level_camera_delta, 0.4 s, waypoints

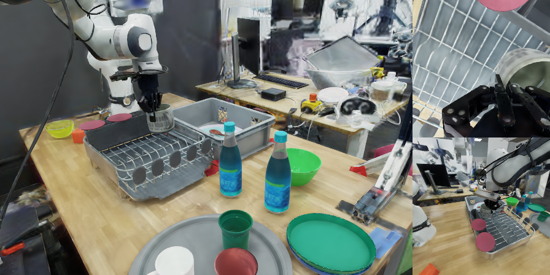R -213 350 937, 0 100 -4, 35 4 93, 6. Camera 515, -2 42 91, 100 6 0

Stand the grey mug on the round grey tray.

R496428496499500502494
